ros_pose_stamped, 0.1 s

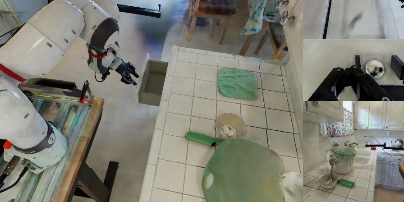R 213 545 -135, 65 -2 -76, 3 100 0, 55. Camera 427 -226 831, -9 55 -83, 99 16 0
pose: {position: {x: 0.2128, y: 0.5452, z: -0.1346}, orientation: {x: 0.015, y: 0.937, z: -0.004, w: 0.348}}
gripper: {position: 0.0548}

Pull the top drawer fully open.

pose: {position: {x: 0.2153, y: 0.5450, z: -0.1317}, orientation: {x: 0.013, y: 0.937, z: -0.003, w: 0.350}}
gripper: {position: 0.0542}
